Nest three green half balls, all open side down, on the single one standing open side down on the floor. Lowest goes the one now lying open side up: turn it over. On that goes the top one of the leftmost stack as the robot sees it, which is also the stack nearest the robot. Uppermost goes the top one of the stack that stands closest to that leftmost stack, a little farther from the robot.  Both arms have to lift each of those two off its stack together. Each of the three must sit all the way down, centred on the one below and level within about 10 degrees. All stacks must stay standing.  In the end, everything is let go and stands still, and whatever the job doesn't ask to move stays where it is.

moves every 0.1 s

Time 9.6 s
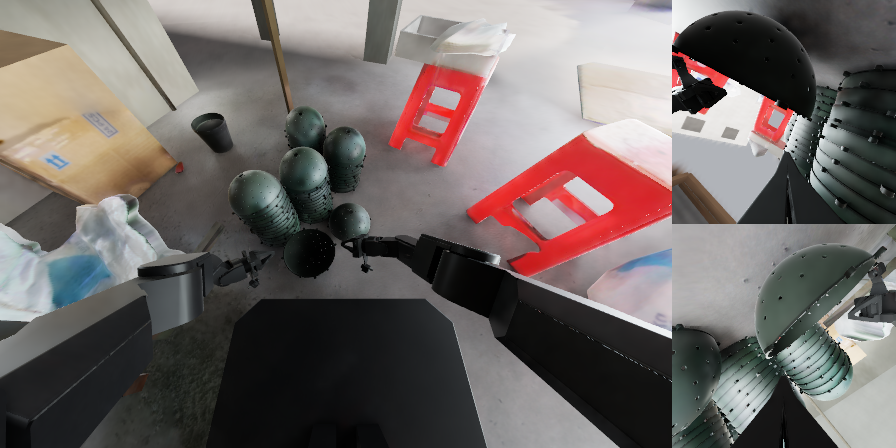C560 R503675327415547525448437443000e564589282 L437673318576533556435546560000e420587274

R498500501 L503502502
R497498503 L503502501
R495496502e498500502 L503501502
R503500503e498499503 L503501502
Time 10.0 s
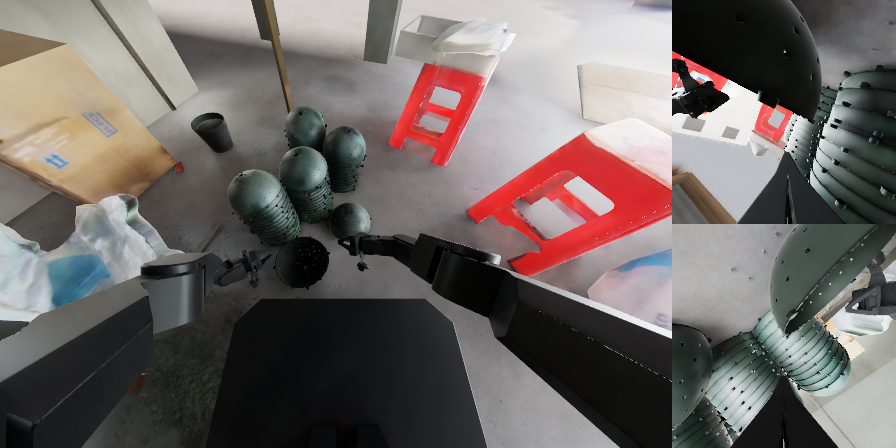C560 R499672328414544527449435444000e564589282 L437673318576533556435546561000e420587275

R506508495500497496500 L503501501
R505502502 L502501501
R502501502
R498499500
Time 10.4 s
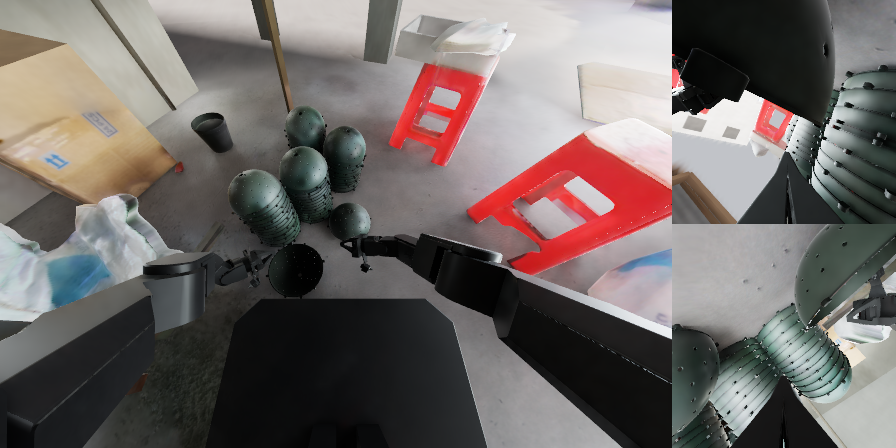C560 R502674327416548525448437442000e565588282 L438673318576533556436546561000e421588275

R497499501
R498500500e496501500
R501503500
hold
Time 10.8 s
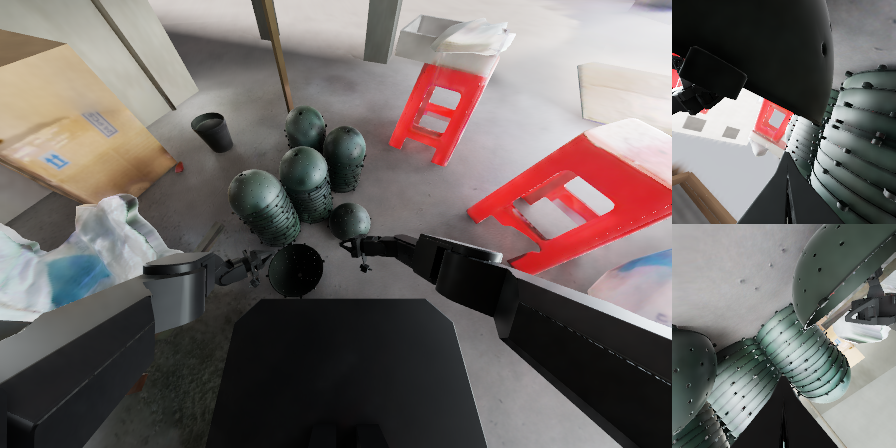C560 R501674327415547524448437442000e565588282 L438673318576533556435546561000e421588275

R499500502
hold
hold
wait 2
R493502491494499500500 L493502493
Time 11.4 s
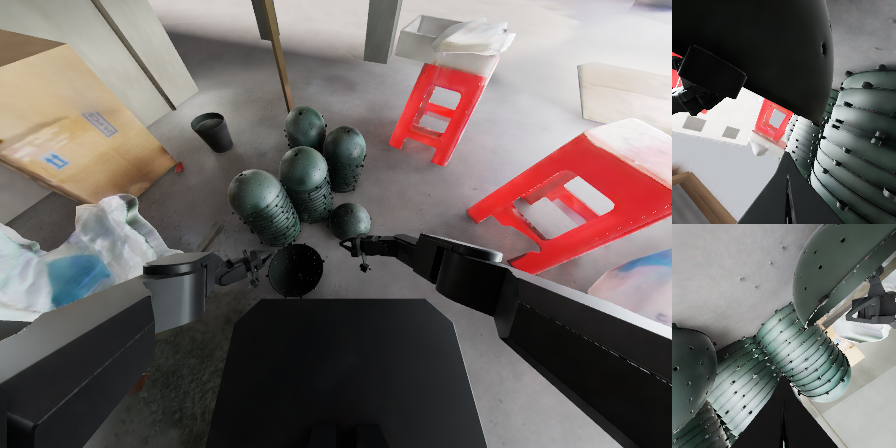C560 R501673327415547524448437442000e565588282 L438673318576533556435546561000e421588275

R486503482489499501500 L486503485
R480501475488499503500 L479506477498501501500e494505491
R479504471486500502500 L474507472497502502500e490505489
R480505470486500502500 L470511469496502503500
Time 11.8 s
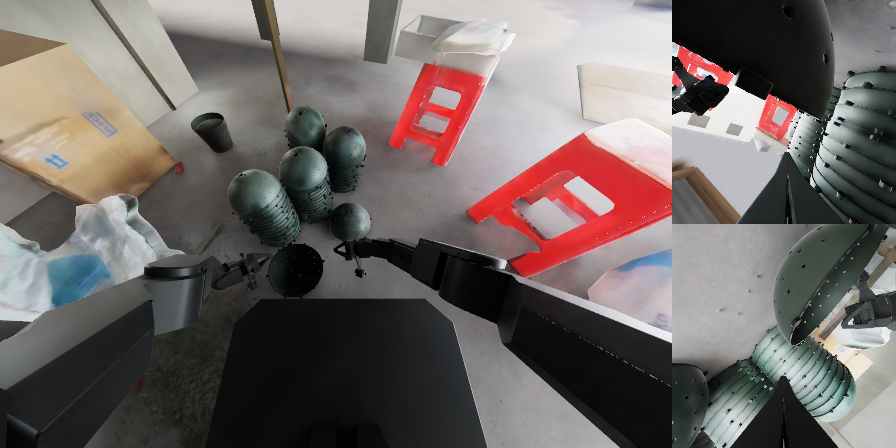C560 R494674319416552513448428454000e567590279 L435672314577531555437547562000e420588274

R481503473487500503500 L468510471497501502500
R483504478487500503500 L474510476
R490508487492500502500 L488514480497501501500
R497510495497501501500 L496514486
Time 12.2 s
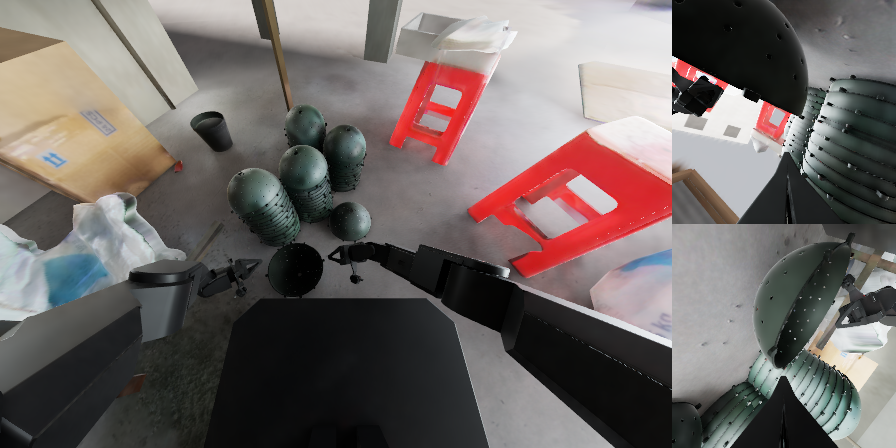C560 R489672314415553507449422465000e567591275 L426671312578532554438547563000e414586274

R496512493493502500500 L493513486
R494511493494501501500 L492513488
R492510494498500503500 L493515488498502501500
R495513495493501502500 L493515488497502501500
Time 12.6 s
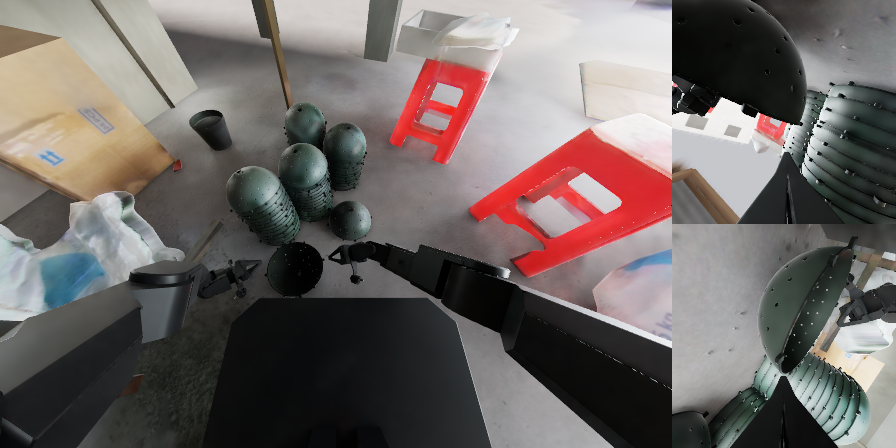C560 R489672313415553504449420470000e567591275 L426671311578532553438547563000e414587273

R495514495493501501500 L493515490
R494514498 L492514491
R494512497 L493513492
R494511496494500501500 L492511492
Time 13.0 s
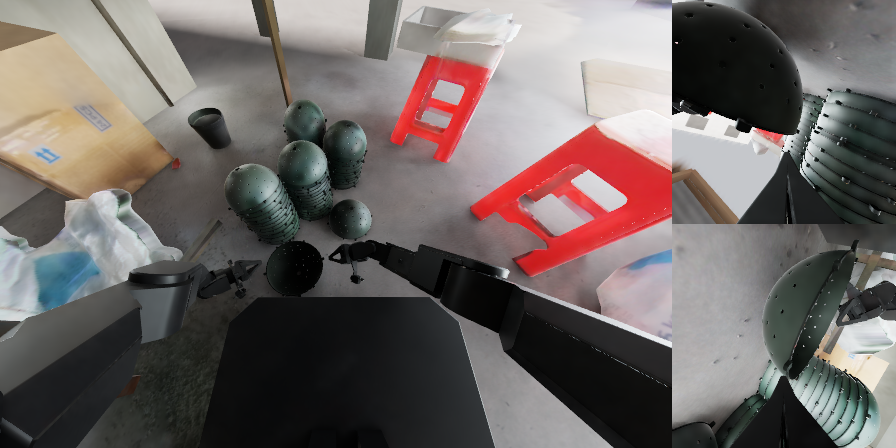C560 R487674311415553499449418472000e565593276 L424673307577532555437547561000e413589270

R494511496494500501500 L492511491e500512497
R493511500498502501500 L492511492e499512497
R494511500 L493514492
R495508499 L494511494
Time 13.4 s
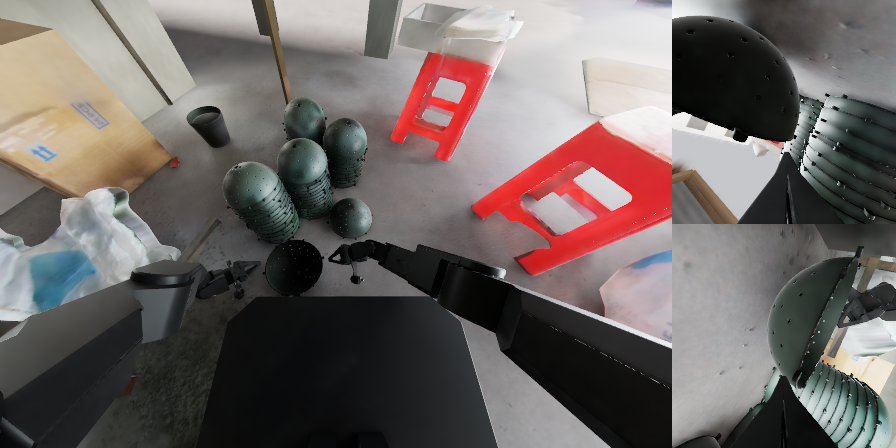C560 R493673312415553496449418475000e570591277 L429671308577532554437548561000e419587271

R495508499495501501500 L495510494
R494508499495501501500 L495511493
R494510500498501501500 L495512494
R494511498495500502500 L496513494
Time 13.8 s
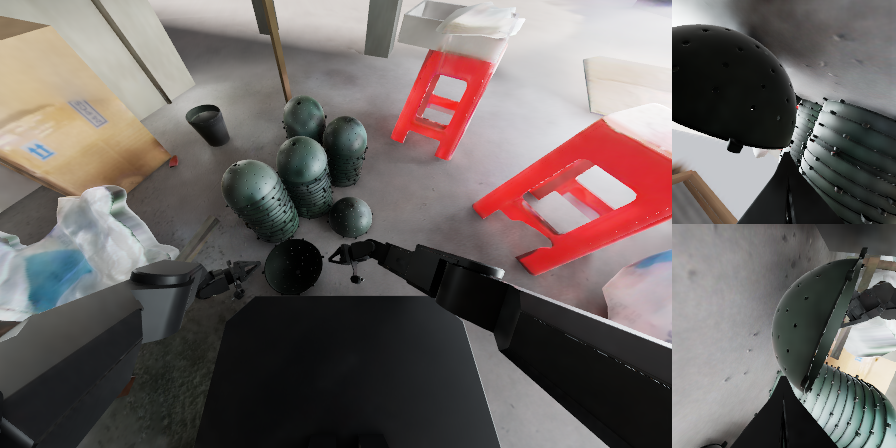C560 R494674311415553494449416479000e570592277 L430671308578532554438548562000e419588272

R495513499495501501500 L496514494
R494512502496502501500 L496513494
R494510501 L496513494
R494508503 L497511494
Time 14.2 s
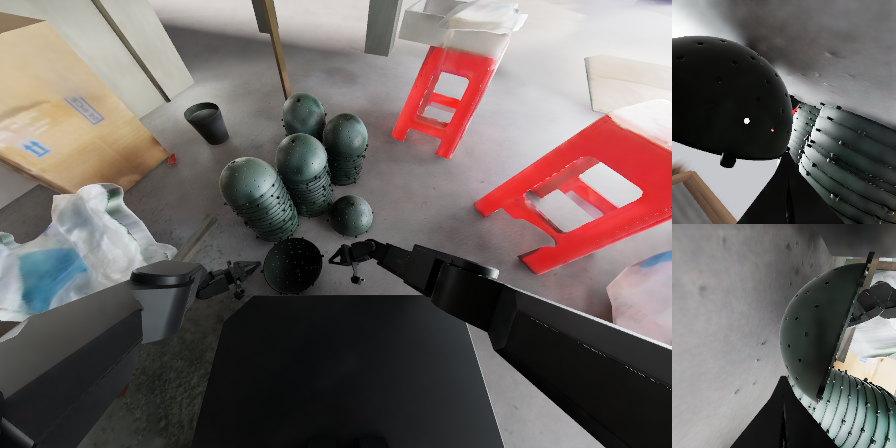C560 R490678306415552491450415483000e564595273 L426675303578533554437548561000e416590267

R492502503 L499506495
R490496503 L501499498e505502499
R487487502 L504490500e466474504
R485481501 L505485500
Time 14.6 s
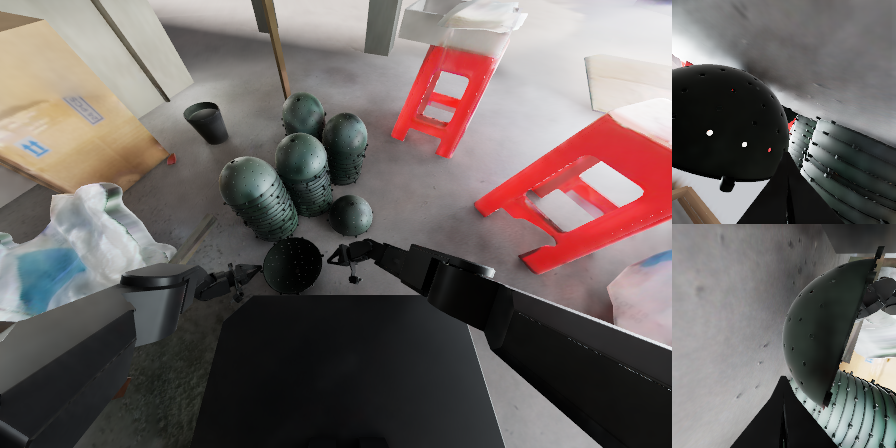C560 R487677306416553491448416485000e563595274 L426677301576539552435546561000e412589266

R486479499500499503500 L507472504502498493500e461467507
R497490499 L507477505502500495500e489479516
R502497501 L513496492498509501500e504490516
R502499500 L511497495498504498500
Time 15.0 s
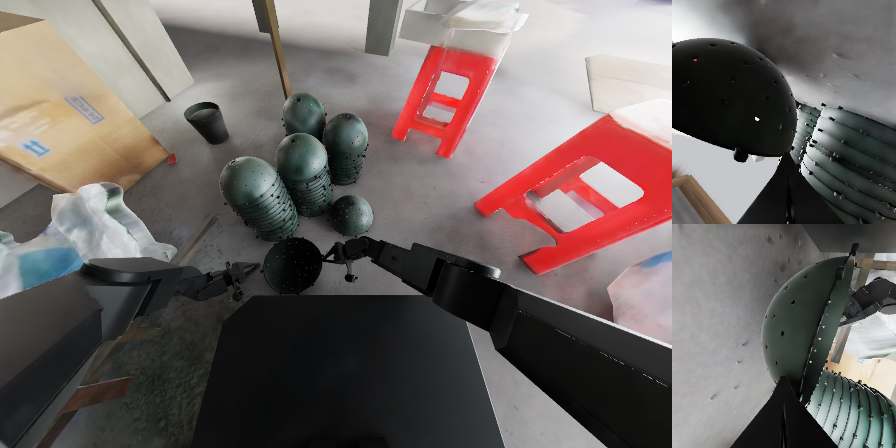C560 R484673306415552490450415483000e565595273 L426672301577535553436548560000e403582267

R503499500 L504497500
R502499501 L501497503
R502499501 L501498503
L501498503
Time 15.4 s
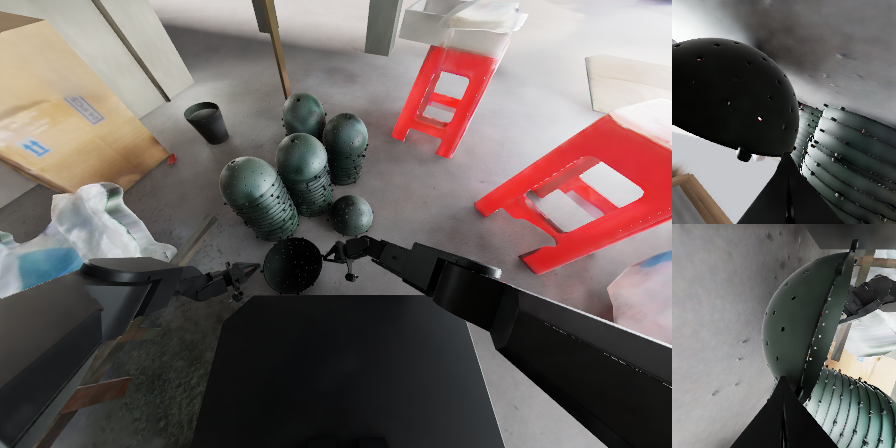C560 R485673307415551491450415484000e565595273 L426672301577535553437549560000e403582267

L502498502
L503498501
L503498500
L502499500
L503499500
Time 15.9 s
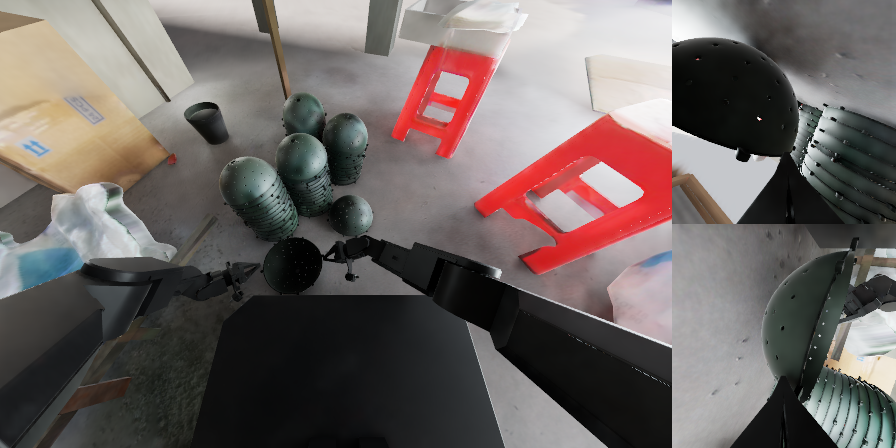C560 R485673307415551491450415484000e565595273 L427672301577534553437549560000e403582267

hold
hold
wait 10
R497501499499500501500 L504498495496498500500
R494503497498499501500 L509498490492495500500
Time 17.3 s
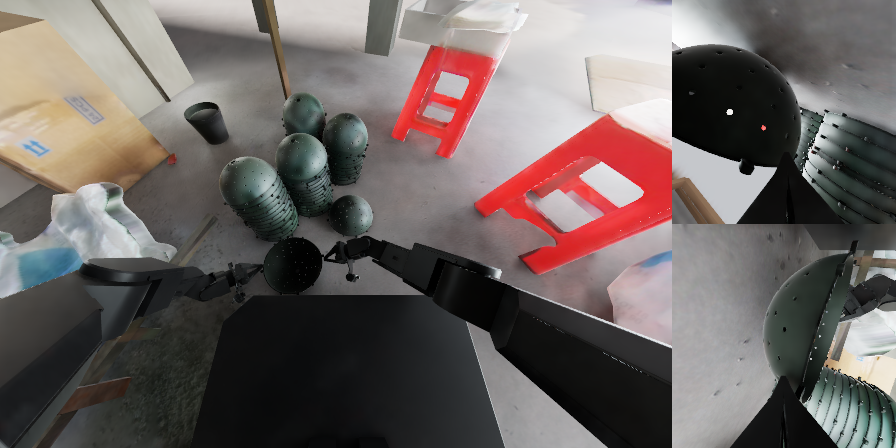C560 R485673307414551491451414484000e565595273 L428673301577537552436549559000e403582267

R492504497 L510493492495496497500
R482498497 L508492496498498497500
R479493497 L510497501
R479492497 L511496501
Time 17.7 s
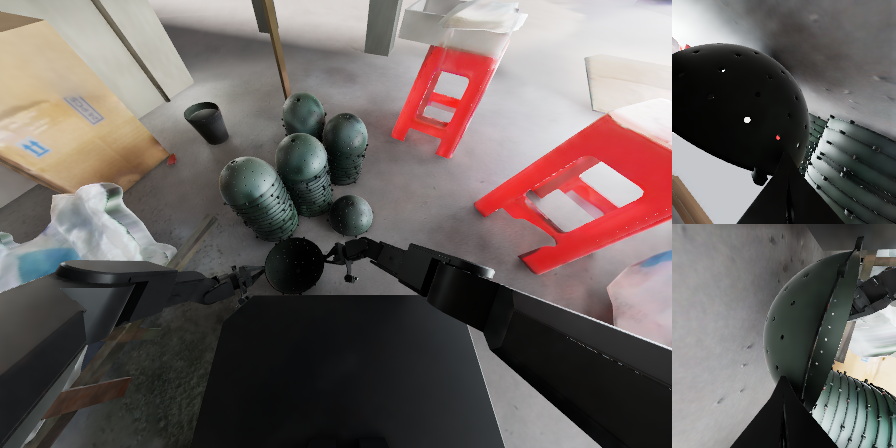C560 R484675306415552491449415487000e562595273 L433673298576538553435553554000e399579265

R478489496 L511495501
R472485494501498502500 L516494501
R466480491501497504500 L522493501
R463477489502496505500 L529491503501501497500
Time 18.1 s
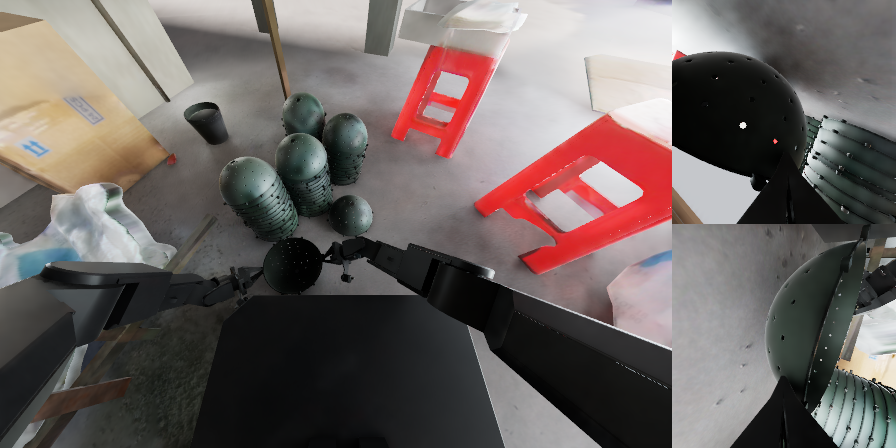C560 R482676307417555493446417490000e563595273 L431674298572542555431549553000e396577265

R466471493502497507500 L538484506501502493500
R467463495501497510500 L544477509500503489500
R469456498501497512500 L548470514500504487500
R469451500501498514500 L551466517500504486500
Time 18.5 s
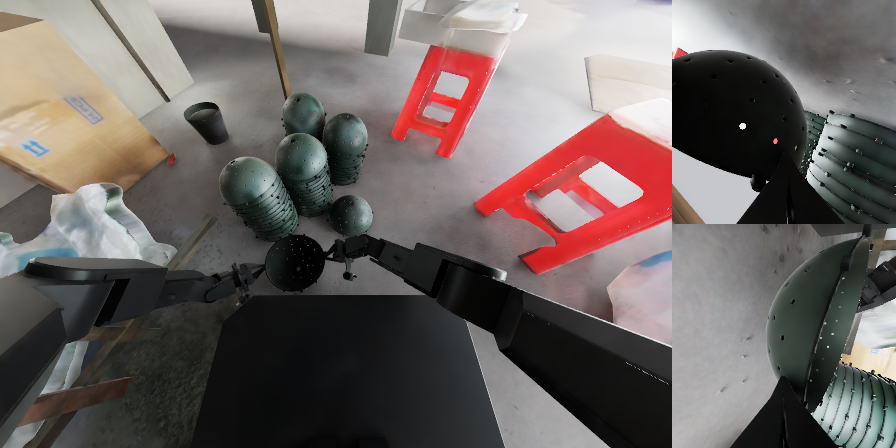C560 R485672309416554495446416492000e568595272 L434669301573541555432550554000e394574266

R467447500496501515500 L553464516495502482500
R466446499491503515500 L555464512489501478500
R465444497489503515500 L556464509487501478500
R463442497489503515500 L558463509487502478500
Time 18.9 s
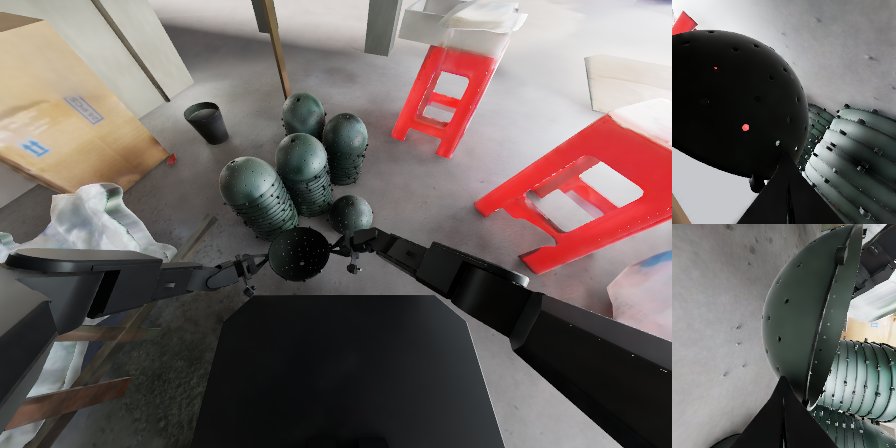C560 R490664313413549498451414515000e576594270 L439661307575537555438568540000e392570268

R459450493496499514500 L554470503493504482500
R455459489502495512500 L549480497498506487500
R453467485503493511500 L546487491499507490500
R453468485503493511500 L546488490499507490500
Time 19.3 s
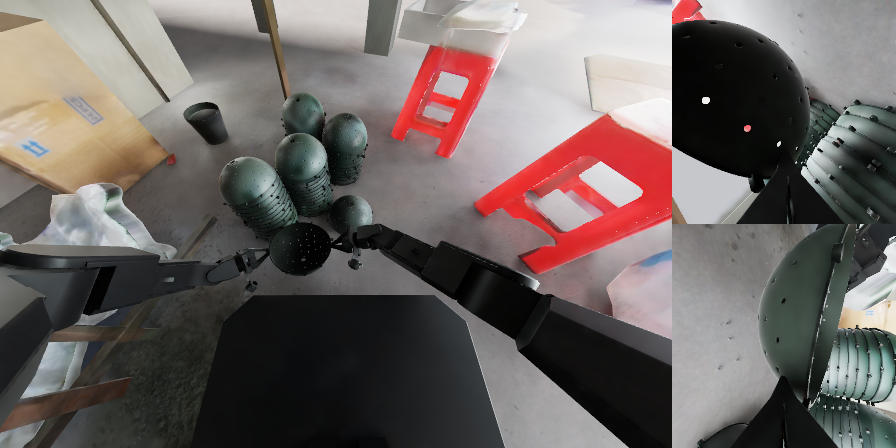C560 R491660315412547501454413520000e579594269 L440657310576534556441572537000e392569268

R453468486503493510500 L546488490499507490500
R454469486503493510500 L547488491498507490500
R453468486503493510500 L547488491498507490500
R453468487503493510500 L547488491499507490500
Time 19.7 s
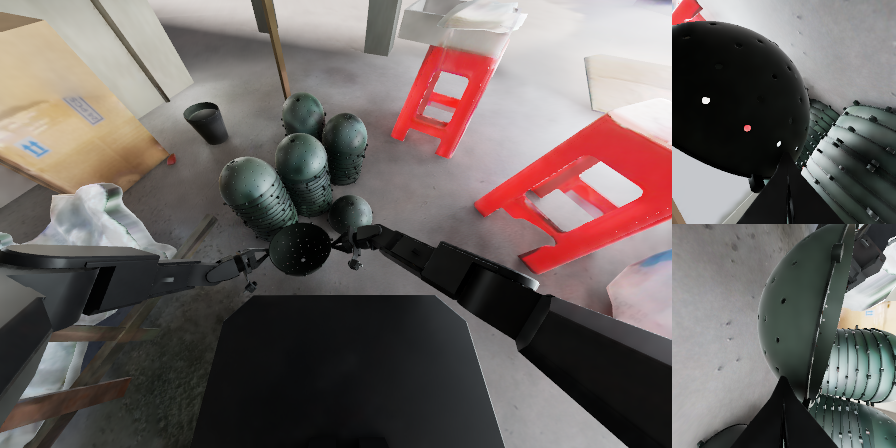C560 R491660315411547501455413520000e579594269 L440658309576535555441571537000e392569268

R453468487503493510500 L547487492499507489500
R454468487503493510500 L547487491499507489500
R453468487503493510500 L547488492499507490500
R453468487503493510500 L547489492499506490500
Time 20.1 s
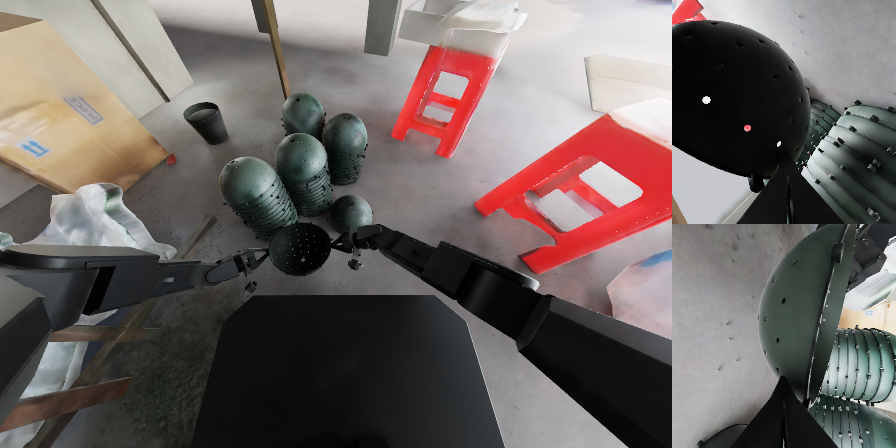C560 R491660315411547501455413520000e579594269 L440657309576534555441572537000e392569268

R453468487503493510500 L547488492499506490500
R457458490496497512500 L554478496493505485500
R461448493490500514500 L561468500487505479500
R466439496490501516500 L566458503486506476500
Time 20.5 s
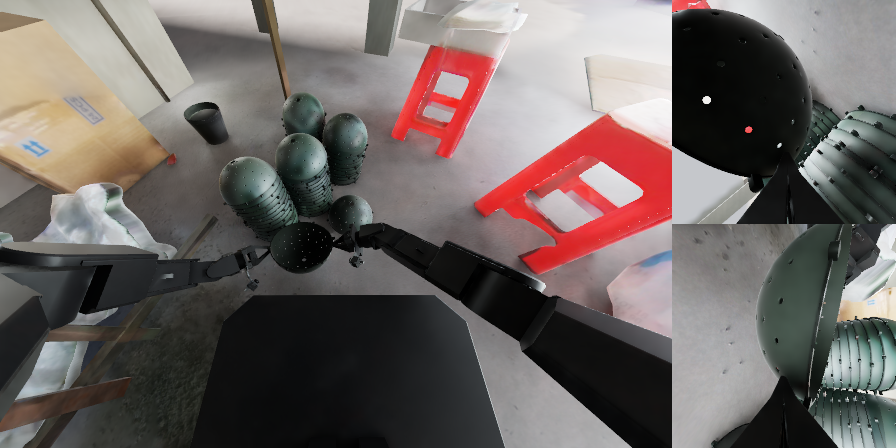C560 R493658315411545501457415532000e581594268 L441655311576534555445578528000e391568269

R466438497490501516500 L567457503486506476500
R467440495489500515500 L567457499485506476500
R467441493488500515500 L567456498485507476500
R462450490496496513500 L563466493492509481500
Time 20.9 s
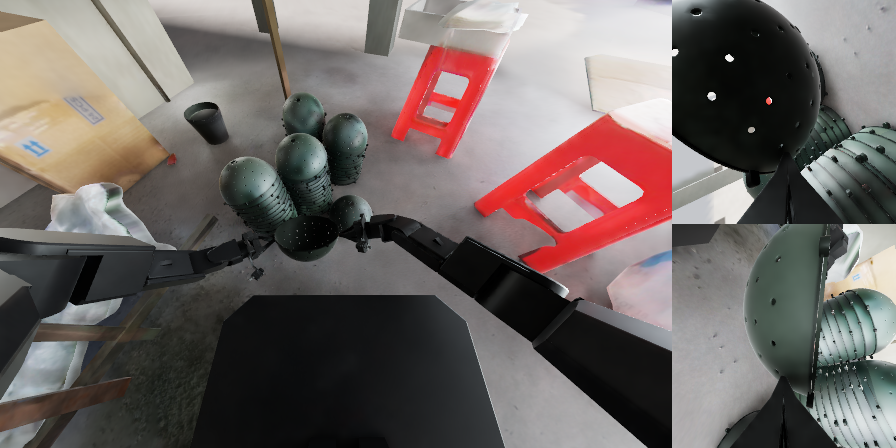C560 R498647320408539505470422555000e588592266 L447646317579530554460591507000e390563272

R464452490496496513500 L563465492492509482500
R467451489490497514500 L564463493486509479500
R465453491496496513500 L563463493491509481500e507499508
R467454491496496512500 L563461493492509482500e506498507
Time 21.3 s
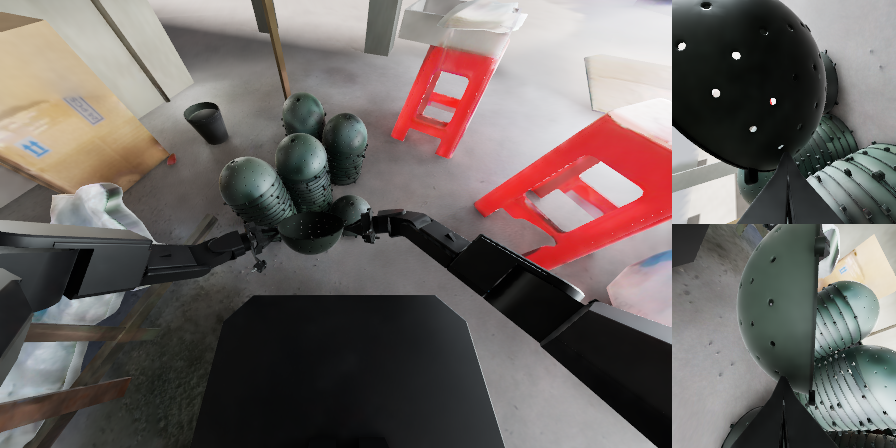C560 R503640322406534507479429567000e593590265 L451639320581528551471596493000e389560273

R470453490489497512500 L564458492487508479500
R468455491495496511500 L563462489492509481500
R471457493496496511500 L564459491493510482500
R473456490489497511500 L564457493487509480500
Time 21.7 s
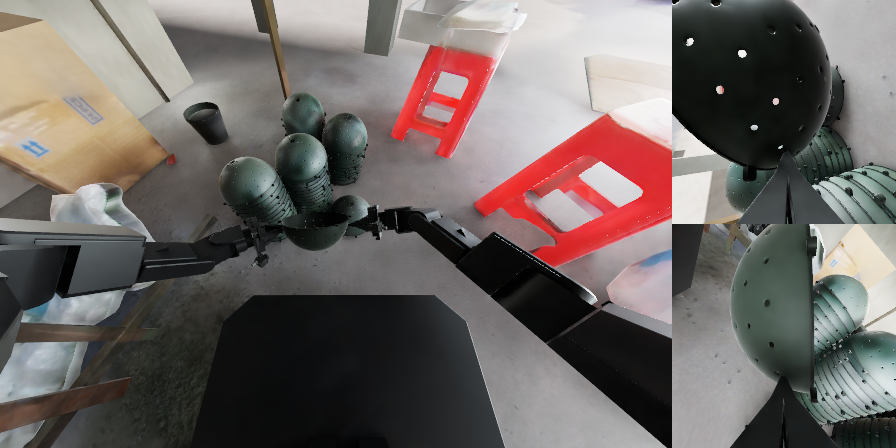C560 R506635323405531507486439578000e595589264 L455636321583527549481596479000e388558273

R470459490495496510500 L562458492492509482500
R472460491496496510500 L562456491493510482500
R474459488489496511500 L562457489487510481500
R471462490495495510500 L560459489493510483500
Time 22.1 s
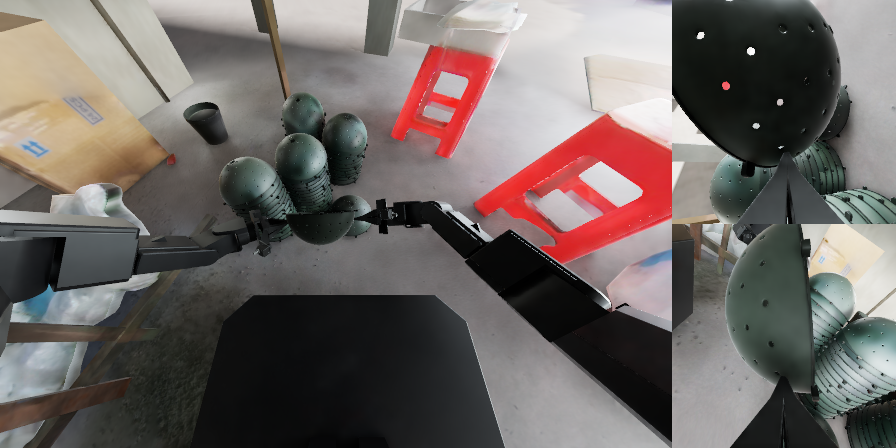C560 R511627324404527509495454589000e599588263 L460629323585525546495592460000e387554275

R474465490495496509500 L561456489493510483500
R476465487488496508500 L562458487487509482500
R474466489494495509500 L560458487493510483500
R475469489494495508500 L559456486493510483500
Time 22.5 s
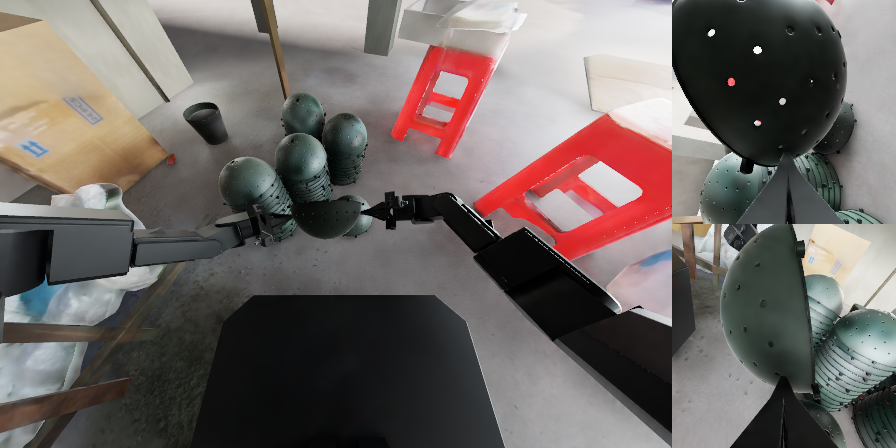C560 R515621325404525510501468595000e601587261 L464624324586524545504585447000e387551276

R477470485488496507500 L559458484486510483500
R475472488494496508500 L558458485492510484500
R478476487493496507500 L558456485493510484500e508500509
R480480480486495506500 L558460481487510483500
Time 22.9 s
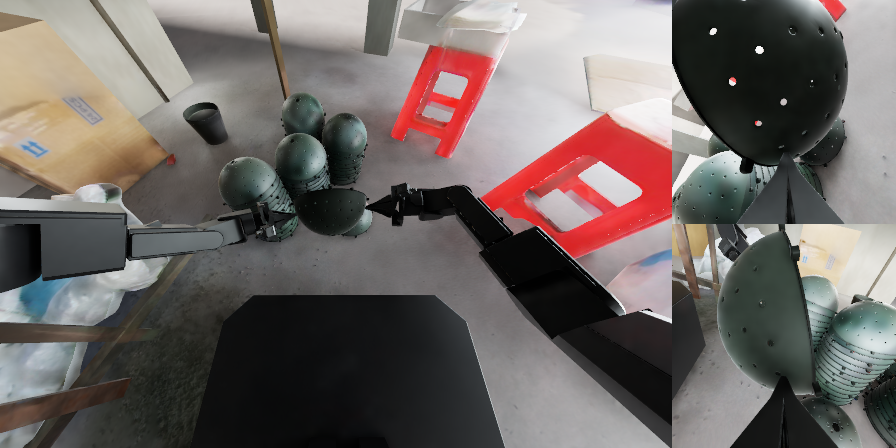C560 R519614326403523510506483598000e602587260 L468620324587524542511573433000e386549276

R478483482491495506500 L556459483492509484500
R480490481490496504500 L556460481492510485500
R483491477484496504500 L557458481487509484500
R487491475482496504500 L559454481485509483500
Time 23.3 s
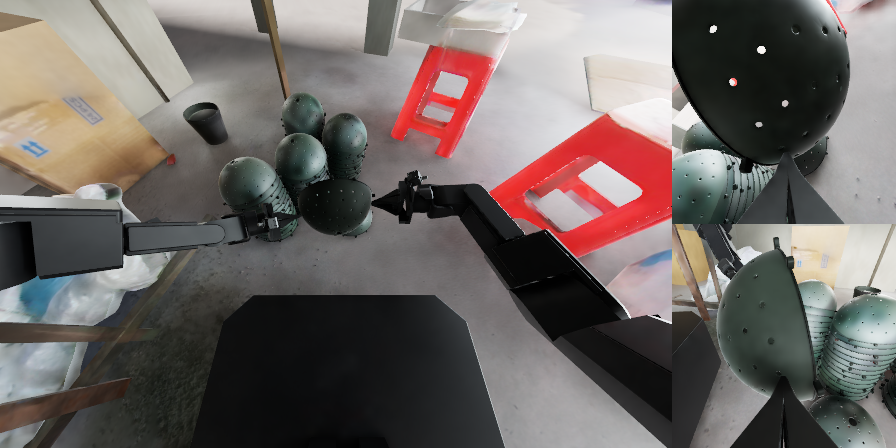C560 R521609325403520510510498599000e603587258 L472619321588525539518560422000e386548276

R488496474481496502500 L558454481486509483500
R486503469481495499500 L554457481486508484500
R484506464480494498500 L552461480485507485500
R482503461481494499500 L550463480485507486500
